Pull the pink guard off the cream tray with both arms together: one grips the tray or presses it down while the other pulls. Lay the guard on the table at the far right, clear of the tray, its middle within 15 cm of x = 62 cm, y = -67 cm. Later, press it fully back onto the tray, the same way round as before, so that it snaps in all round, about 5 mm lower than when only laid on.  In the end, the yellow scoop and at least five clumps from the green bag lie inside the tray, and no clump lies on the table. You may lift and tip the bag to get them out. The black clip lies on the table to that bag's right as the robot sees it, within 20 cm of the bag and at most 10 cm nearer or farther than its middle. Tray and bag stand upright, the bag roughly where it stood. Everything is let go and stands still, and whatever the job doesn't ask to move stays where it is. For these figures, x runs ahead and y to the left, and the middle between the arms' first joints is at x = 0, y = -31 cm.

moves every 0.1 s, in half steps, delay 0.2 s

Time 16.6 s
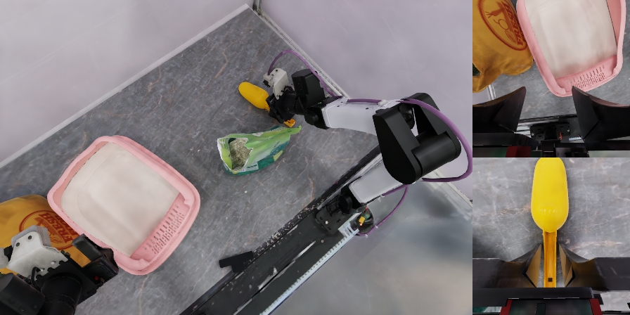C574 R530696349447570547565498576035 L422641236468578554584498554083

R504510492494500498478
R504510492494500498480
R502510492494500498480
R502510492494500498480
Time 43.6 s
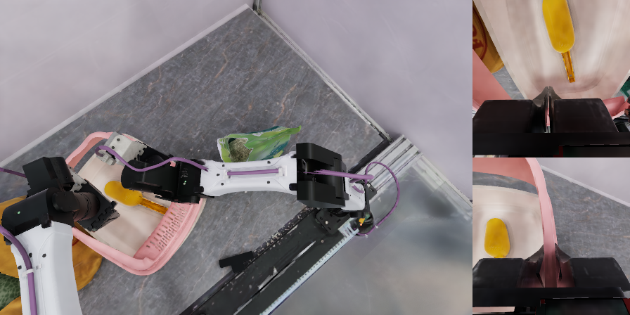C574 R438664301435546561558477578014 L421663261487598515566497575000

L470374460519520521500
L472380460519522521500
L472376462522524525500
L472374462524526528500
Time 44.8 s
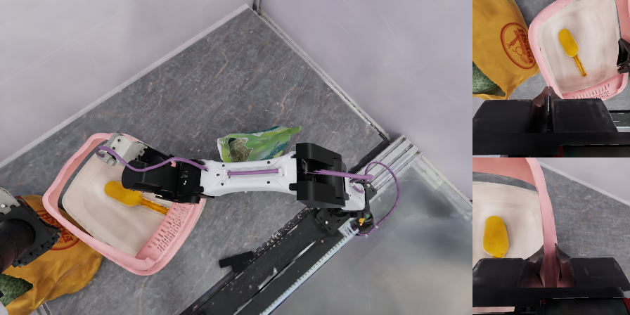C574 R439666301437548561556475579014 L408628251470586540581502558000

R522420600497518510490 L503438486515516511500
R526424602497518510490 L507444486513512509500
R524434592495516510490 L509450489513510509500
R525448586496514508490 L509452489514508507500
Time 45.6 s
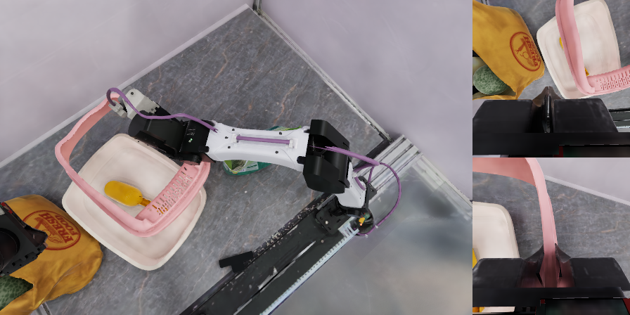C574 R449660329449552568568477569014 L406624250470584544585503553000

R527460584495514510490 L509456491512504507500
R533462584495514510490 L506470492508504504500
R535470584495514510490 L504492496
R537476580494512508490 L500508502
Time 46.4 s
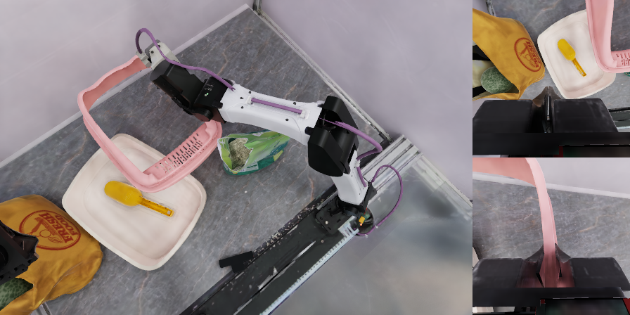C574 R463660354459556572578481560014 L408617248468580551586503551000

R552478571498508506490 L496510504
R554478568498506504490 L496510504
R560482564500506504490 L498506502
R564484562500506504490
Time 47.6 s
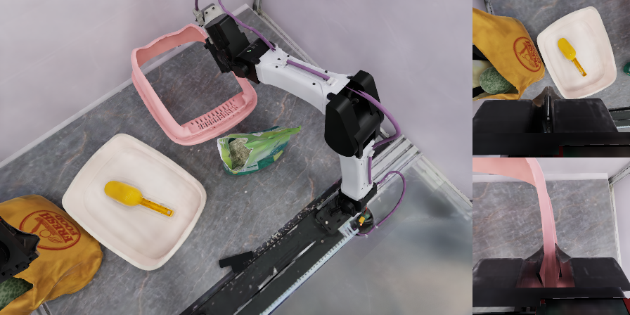C574 R494666380471563572585482550014 L408618249468581550586503551000

R563486556513504509490
R561488556515502509490
R561492556515502509490
R561492556518502507490
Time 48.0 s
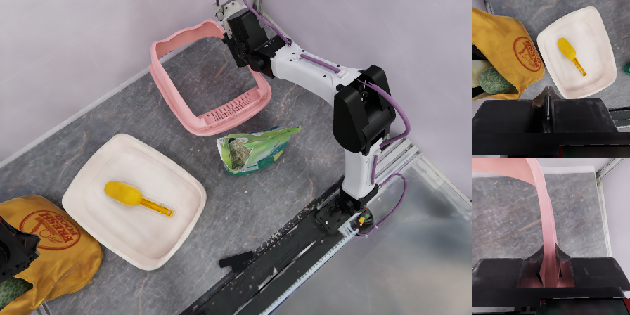C574 R505670386474562574586481547014 L408619249469581550586502551000

R561494556520502507490
R561496556522502507490
R561496554522502507490
R559496556524502507490
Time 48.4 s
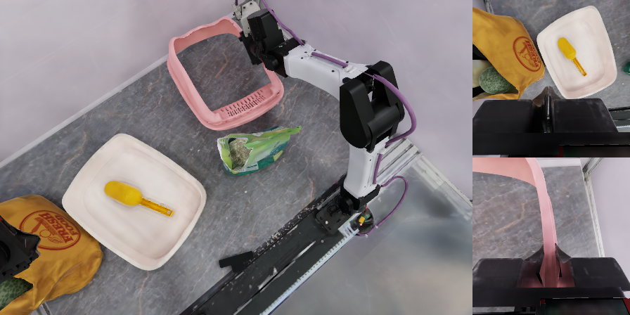C574 R516675391477560576588479544014 L408619249469581550586502551000

R559498556526502508490
R555508554526502508490
R553518551524500507490
R539530545522500507490
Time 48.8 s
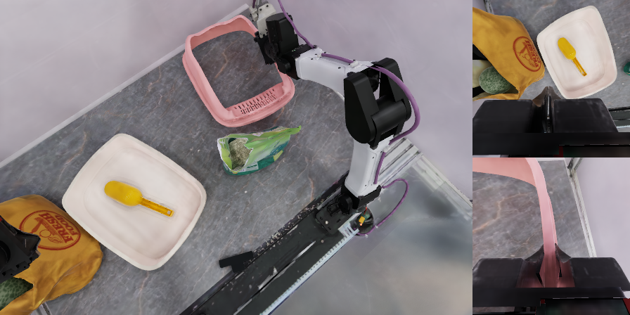C574 R529680397479555581589477539014 L408619249469581550586502551000

R526542538518498505490
R510548529512498505490
R501554520508496502490
R499550516506496502490
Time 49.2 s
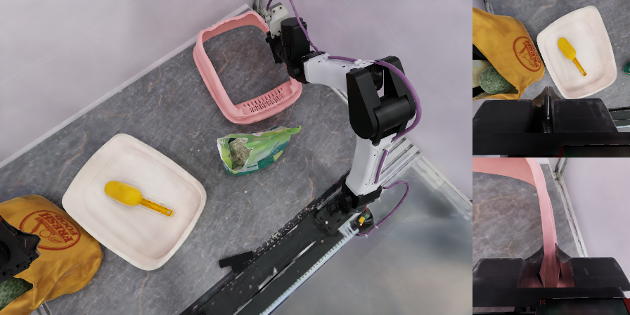C574 R534683401479549585590476536014 L408619249469581550586502551000

R499542516506498502490
R501540514
R503536512
R503536510
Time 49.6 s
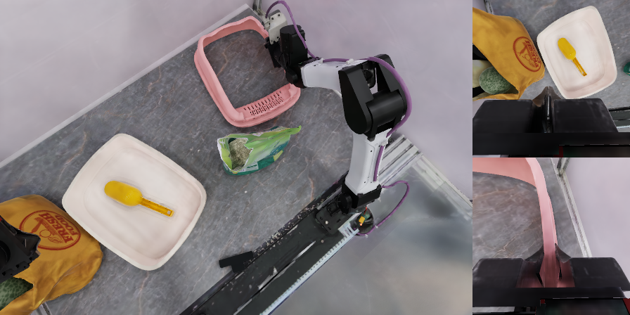C574 R533688401478548585590475537014 L407619249469581550586502551000

R503536510
R503538510
R503542508
R503538508
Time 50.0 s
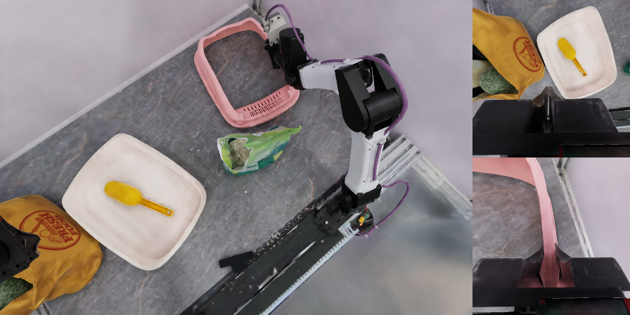C574 R533690402478547585590475537014 L407619249468581550586503551000

R506532506
R505524508
R505522508
R503520508
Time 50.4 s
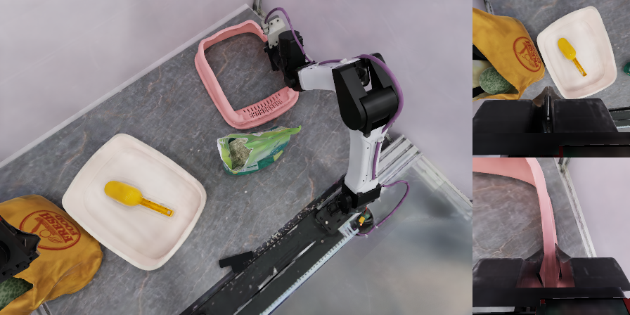C574 R533692402478547585590475537014 L407619249468581550586503551000

R503520508
R504520506
R504512504
R502512500
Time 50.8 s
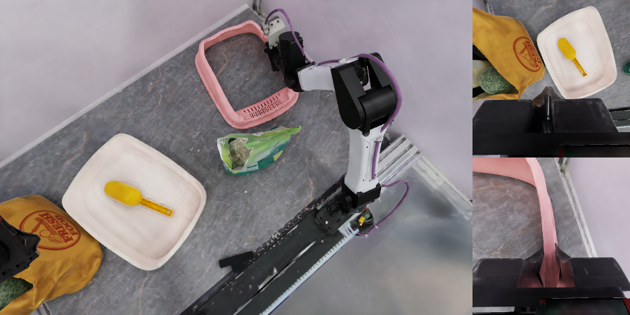C574 R533694403477546586590476537014 L407619249468581550586503551000

R502512498
R502512496
R502512496
R502512496
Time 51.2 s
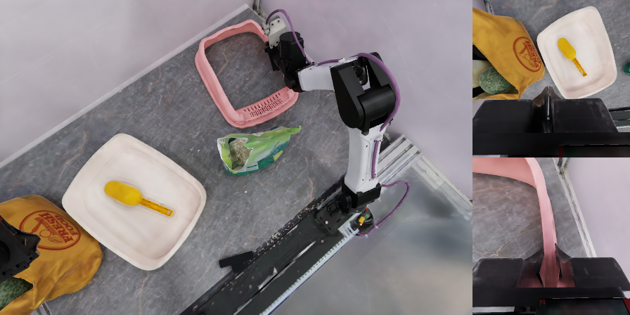C574 R533693403477545586590476537014 L407619249468581550586503551000

R502512496
R502510496
R502510496
R502510496
R502510496
R502510496496500500540
R502510496496500500540
R502510496496500500539
R506504496496502498507
R502506494
R500506494
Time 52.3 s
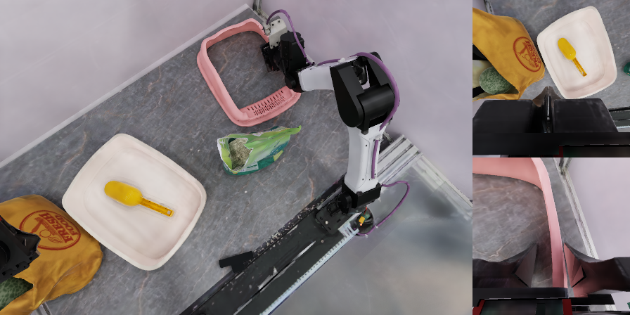C574 R533694404476545586590477537055 L407619249468581550586503551000

R500506494
R500506494
R498494494
R495482492
R489454489
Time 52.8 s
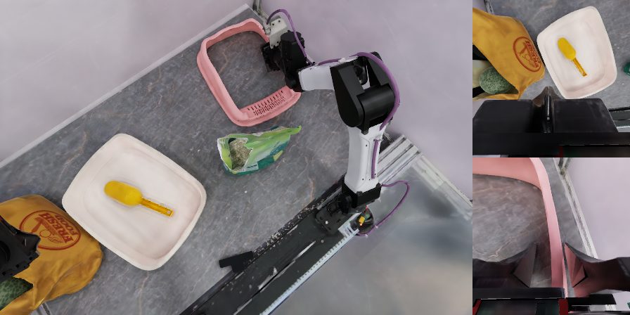C574 R533694404476545586590477537055 L407619249468581550586503551000

R485426487
R483394479498502500509
R476362474500502506509
R476340462499508518507
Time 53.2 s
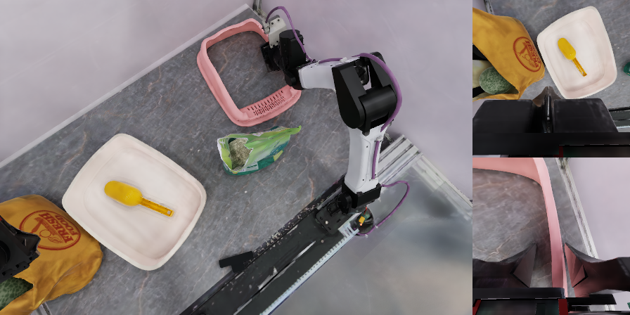C574 R533693399479555581589477539061 L407619249468581550586503551000

R479350481507508520500
R486352467504514526500
R491370453498516530500
R494376434490518533500
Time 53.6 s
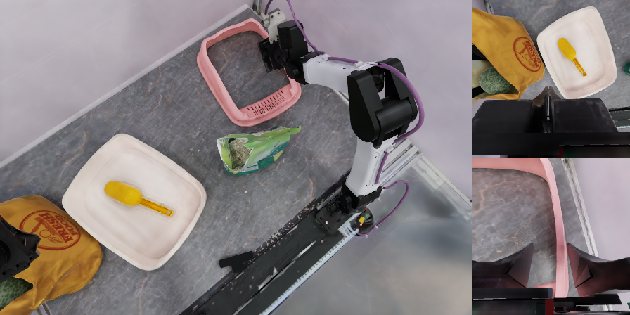C574 R532682394479559578591482537064 L407619249468581550586503551000

R493370423488520535500
R495376418486520537500
R493390415484520537500
R493400417484518537500
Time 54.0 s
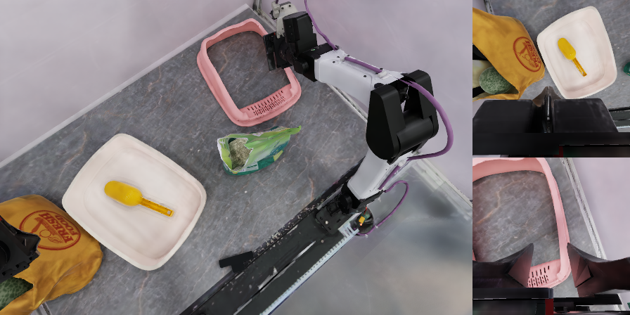C574 R534671382481566573596496529064 L407619249468581550586503551000

R488416441490512531500
R486414441490512533500
R486410439490514533500
R485412453496510530500
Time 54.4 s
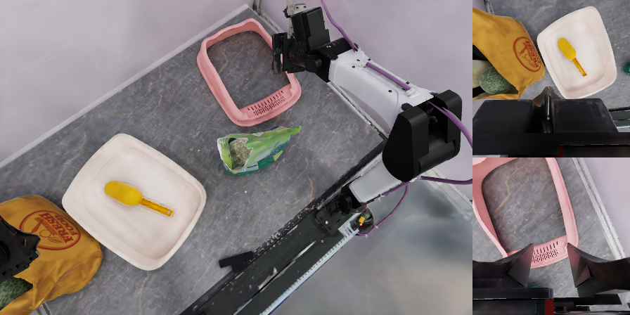C574 R536665370481574565598509519064 L407619249468581550586503551000

R485402449498512534500
R486400443496512536500
R485412453498510532500
R485408447496512532500
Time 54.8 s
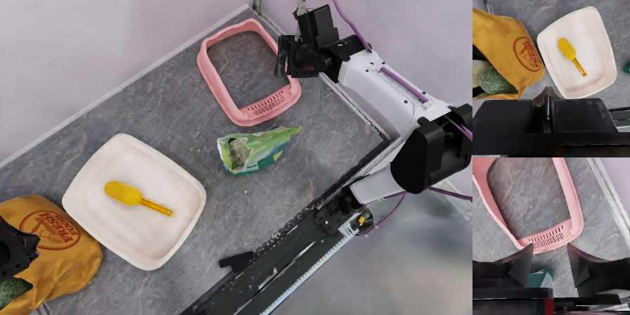C574 R537660360479579558598519509064 L407619249468581550586503551000

R486408441494514534500
R487418453496510530500
R489414445494512532500
R490412439492512534500
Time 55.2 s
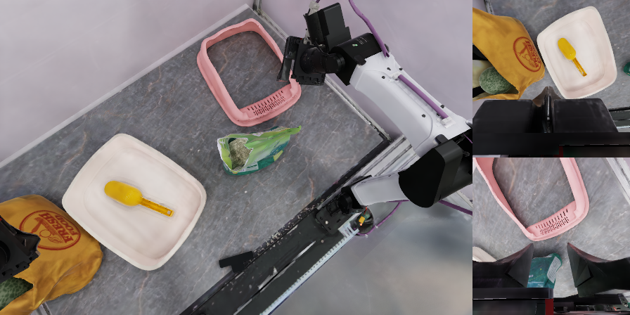C574 R537654350476583551596528499064 L407619249468581550586503551000

R489422451496510530500
R490418443494512532500
R492416439492514534500
R491424451494512532500
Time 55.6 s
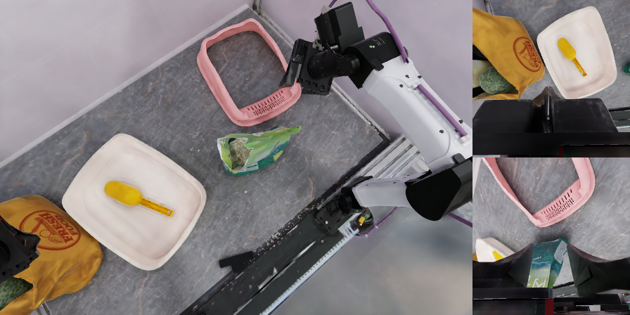C574 R537649341472585544593536490064 L407619249468581550586503551000

R493420445492514534500
R494420439490516535500
R493430451494514530500
R492424441492514532500
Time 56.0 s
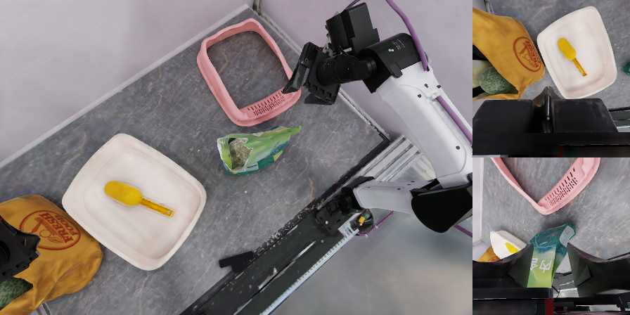C574 R538643332467587537588543479064 L407619249468581550586503551000

R492422435488516535500
R491430447492512532500
R492428441488514533500
R490426433486514535500
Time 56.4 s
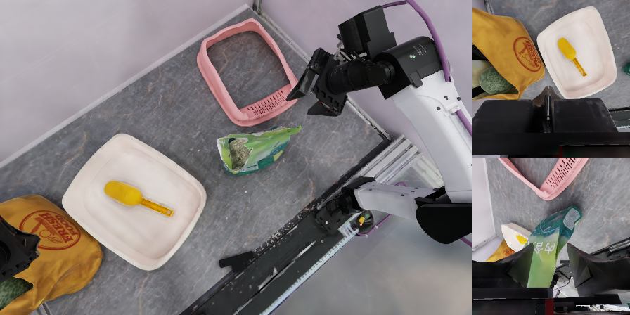C574 R538637322461587530581548467064 L407619249468581550586503551000

R489434447488512531500
R488430437486514535500
R486426431482516537500
R485434445488512533500
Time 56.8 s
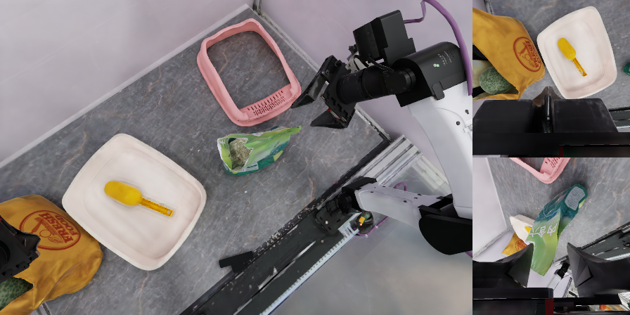C574 R539632313455586523574550455064 L407619249468581550586503551000

R482430441484514535500
R478428438482516539500
R472426436473518542500
R468424434471518546500
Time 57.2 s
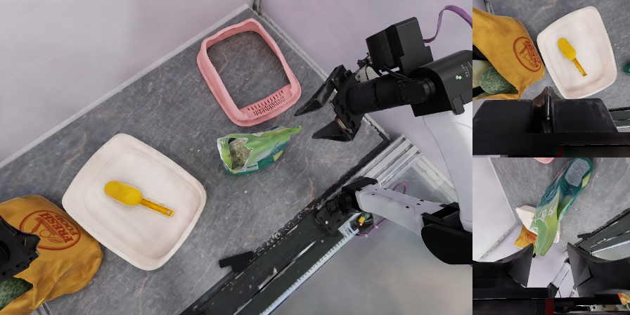C574 R538627305448584516564551442064 L407619249468581550586503551000

R464424442469516546500
R459428449465514546500
R456436461463512546500
R456442469461510546500
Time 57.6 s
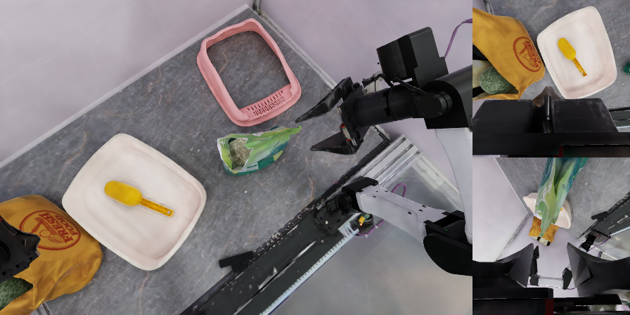C574 R535620297437577508548548427064 L407619249468581550586503551000

R455456479461510546500
R455468489461508544500
R462470496476504537500
R466470502486502535500
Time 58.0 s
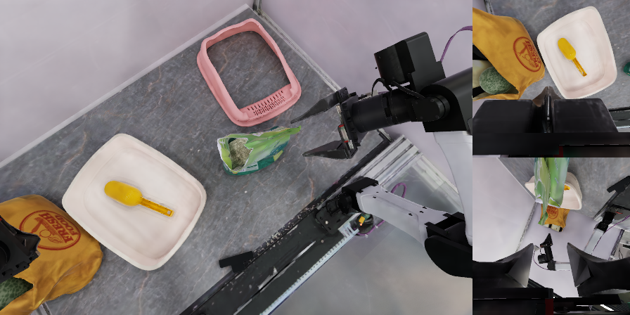C574 R530617294427568497535534413064 L407619249468581550586503551000

R470474504492500532500
R472482502492498530500
R476480502494498528500
R478476499500496526500
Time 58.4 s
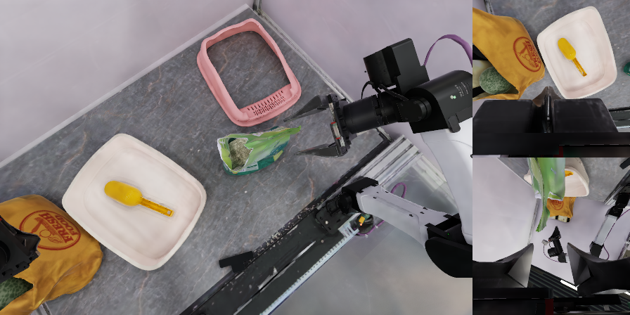C574 R527618295422562492529525408064 L407619249468581550586503551000

R480478499500496526500
R480480499500496526500
R482478497502496524500
R486474495507496520500
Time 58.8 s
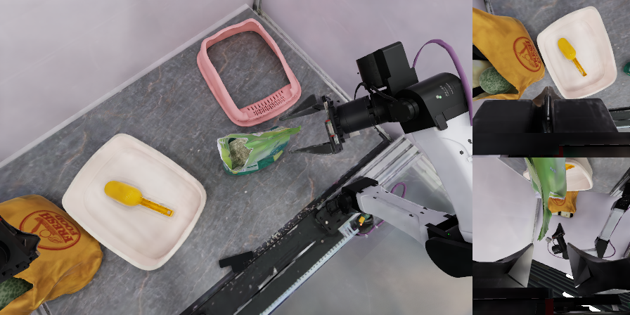C574 R525620296419557489526519405064 L407619249468581550586503551000

R490468493511496519500
R493470492511494519500
R493470490511494517500
R493472490511494517500
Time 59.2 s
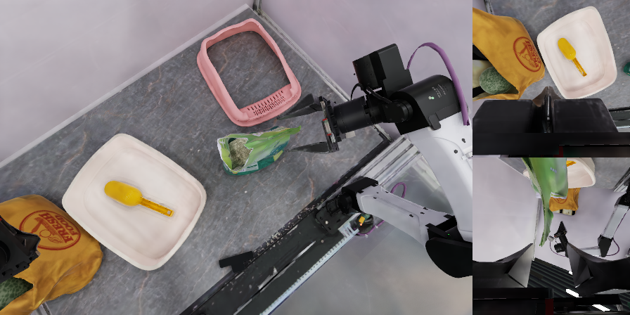C574 R524620297418556489525518405064 L407619249468581550586503551000

R495476492511494515500
R494484496507496510500
R496492500504498506500
R498498502
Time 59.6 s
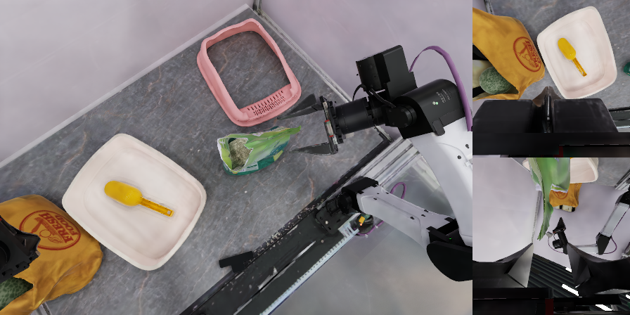C574 R523617295415551489526524406064 L407619249468581550586503551000

hold
hold
hold
hold
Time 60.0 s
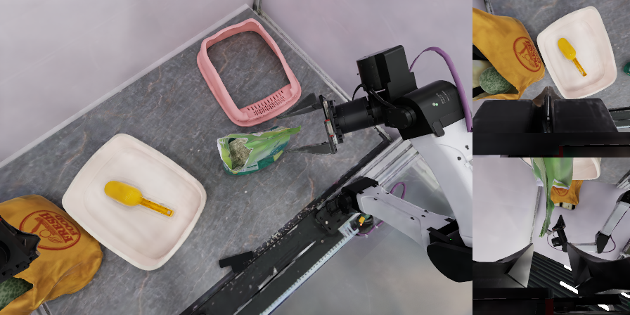C574 R523616295414549489526525407064 L407619249468581550586503551000

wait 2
R496504500
R490506499
R484520503
R482532507
R487542515
R491544521506504498500
R494542526508504499500
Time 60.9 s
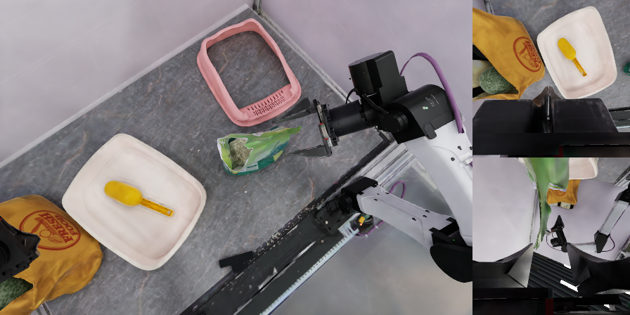C574 R521621294414549486528522407064 L407619249468581550586503551000

R494544526508504499500
R494542524508502499500
R496544526508504499500
R496540526508504499500
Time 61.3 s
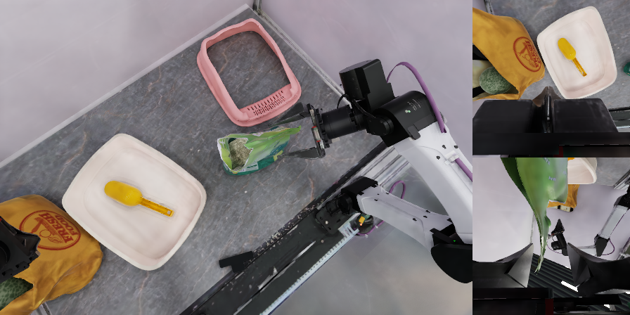C574 R520627295414549485528521406064 L407619249468581550586503551000

R496540526508502499500
R496532524508502499490
R498528524508502499490
R499520520508504499479
